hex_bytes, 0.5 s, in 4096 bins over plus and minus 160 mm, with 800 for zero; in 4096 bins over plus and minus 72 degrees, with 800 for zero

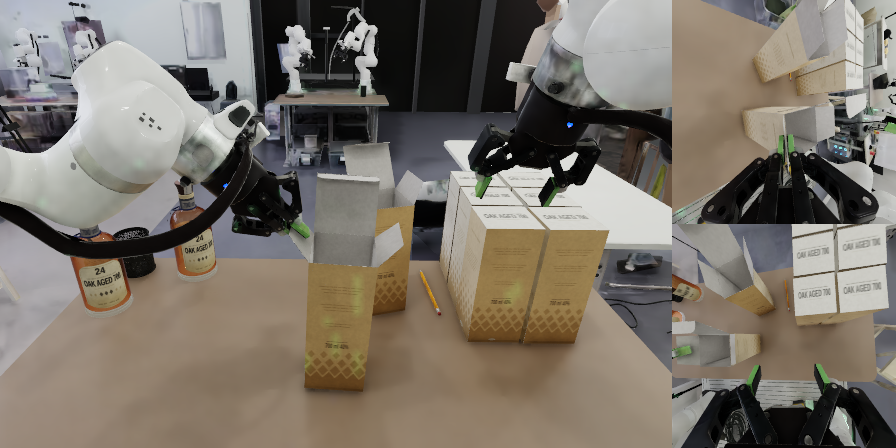R 247 229 561, -11 93 35, 99 13 -4, 81. L -56 300 596, 63 75 22, 77 -64 -3, 3. Camera 580, 0 43 90, 100 0 0

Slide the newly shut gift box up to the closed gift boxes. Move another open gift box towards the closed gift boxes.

8048018038008008000028097747C9800800800FFD
